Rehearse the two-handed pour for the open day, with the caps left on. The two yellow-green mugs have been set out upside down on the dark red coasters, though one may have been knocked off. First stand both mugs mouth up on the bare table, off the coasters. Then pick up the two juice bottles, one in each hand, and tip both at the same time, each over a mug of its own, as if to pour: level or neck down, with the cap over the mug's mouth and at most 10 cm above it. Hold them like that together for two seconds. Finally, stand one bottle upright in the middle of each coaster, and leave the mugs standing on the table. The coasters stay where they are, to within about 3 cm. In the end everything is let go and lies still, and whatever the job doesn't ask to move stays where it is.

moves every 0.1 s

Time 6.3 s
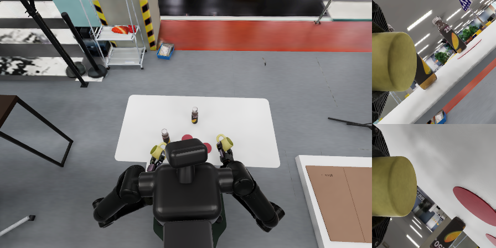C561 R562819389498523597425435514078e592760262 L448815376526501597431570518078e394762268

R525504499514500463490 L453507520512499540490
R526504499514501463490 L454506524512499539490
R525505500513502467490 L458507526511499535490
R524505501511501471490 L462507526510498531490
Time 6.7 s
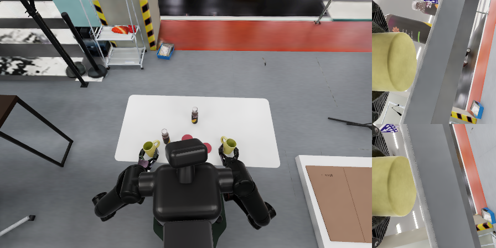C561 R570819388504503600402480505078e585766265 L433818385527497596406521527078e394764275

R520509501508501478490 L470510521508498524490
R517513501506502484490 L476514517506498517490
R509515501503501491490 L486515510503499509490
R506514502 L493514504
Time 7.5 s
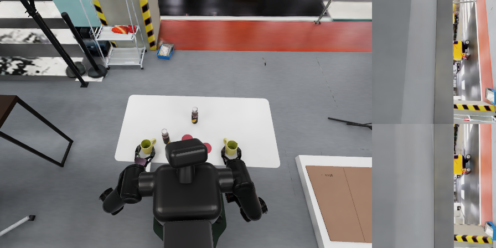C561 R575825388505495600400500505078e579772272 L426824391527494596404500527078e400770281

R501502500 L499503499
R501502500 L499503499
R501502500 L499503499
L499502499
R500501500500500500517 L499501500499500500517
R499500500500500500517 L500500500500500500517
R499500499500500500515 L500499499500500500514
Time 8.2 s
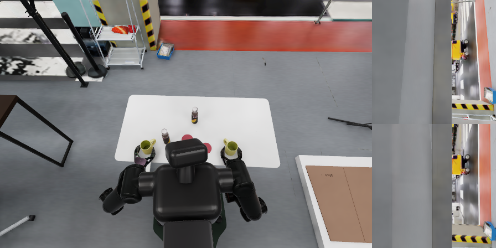C561 R575826388505496600400500505089e579772272 L425825391526495596403500526089e400770281

R499497499501500500509 L501498499501500500508
R499497490 L499496490
R499496480e509493491 L497495481
R495495469497502506500e510486477 L495494470497497495500
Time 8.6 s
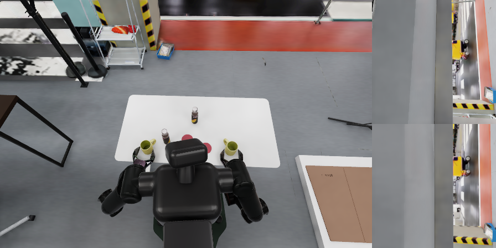C561 R575825383507496600400499507095e579770268 L424824386525496597403501525094e398768278

R487494463495503511500 L496493464495495490500
R476494469490508521500 L505493470490491480500
R471494480486513529500 L510493480485486472500
R462487495485513534500 L519488489483485467500
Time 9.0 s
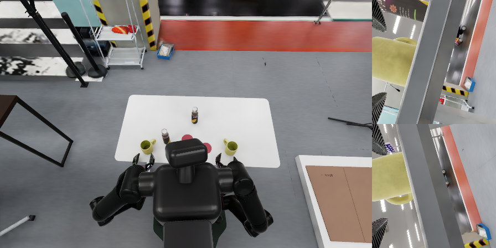C561 R566825373520518596408469525095e580763256 L423824377507510599405532504094e392760269

R462488504483513536500 L520488493482485466500
R464483518484511535500 L521484499483485465500
R466483526485510535500 L520484502482484465500
R470479538486509535500 L520482506482485465500
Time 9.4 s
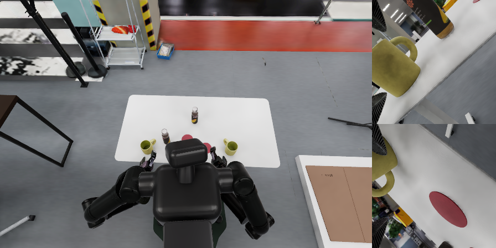C561 R552825379516554583442438552095e580763256 L429822375495541591435568466094e386753267

R473478544485509535500 L520480509483485465500
R476475551486508534483 L519479513483485465483e497498504
R476475554486508534483 L519477518484485465483e501504506
R479476554485508534485 L516475521484484466485
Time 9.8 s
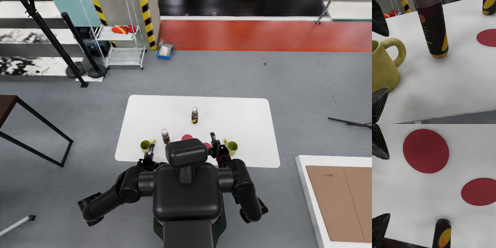C561 R539820396489576565485434574082e577773274 L437819377505569572484572432081e384752269

R479477555484508534492 L516474523485485466493
R481479554483508535500 L514472526486485465500
R481479554483508536500e491506569 L510473526486486466500
R484482553482508535500e496498568 L507474526487487465500
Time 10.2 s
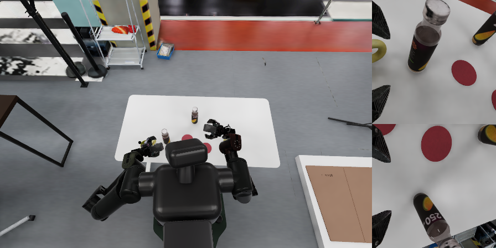C561 R528813415451573547524459588078e571778300 L446812383532579553531544416076e390760274

R485483551481507534500 L505476524487487464500
R483485547483506532500 L502481521487487467500
R484487543484506529500e493486551 L501484519489489470500
R487495530489504519500e503487536 L503492516493493480500
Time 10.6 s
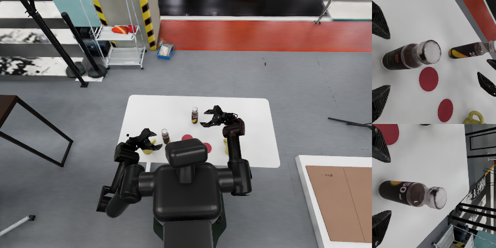C561 R520807432424553537541495591078e567775322 L450806389559567544555506416076e401770278

R492503520494503509500 L502500514496495489500
R493503508497501504500 L503501507498498495500
R499500503e503498504 L500500502
R502499501
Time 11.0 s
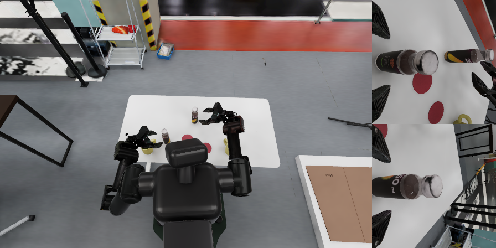C561 R518808436421550536542501591078e568773326 L451806391563565544557500418076e403772281

R503501501
R501501501
hold
hold
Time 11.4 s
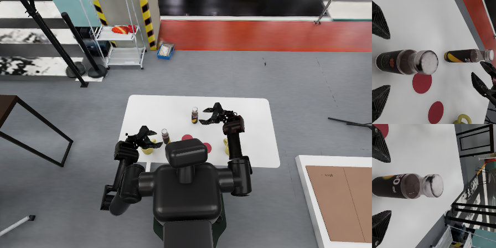C561 R518808436421550536542501591078e568773327 L451806391563565544557500418076e404772281

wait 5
R494505502 L504507503
R487511504 L509513507
R477516506 L516521511
R473518509e498494513 L520524514
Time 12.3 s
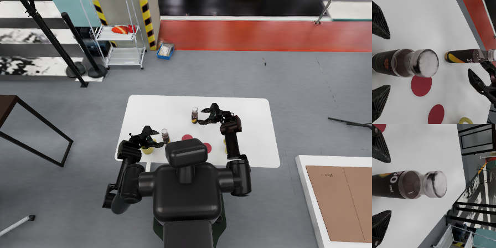C561 R512813439422550537543501590078e566772329 L456812395562565544557500418076e406774284

R474516509e502492514 L520522513
R480515506 L517519512
R484510504 L512514509
R486506503 L510510506
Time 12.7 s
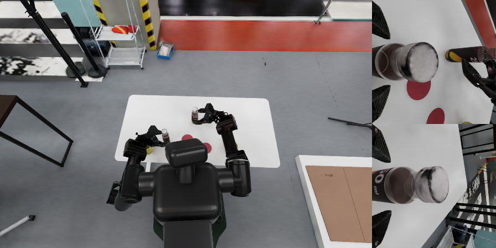C561 R505818442422551536543501591078e565770333 L462818399563565544557500418076e409776287

R493503502500500500460e506496506 L505505504500499500460
R496500501500500500460e511496504 L502502502500500500460
R501502499500499499460 L500502501500500500460
R498499499500499500460 L500501500500500500460
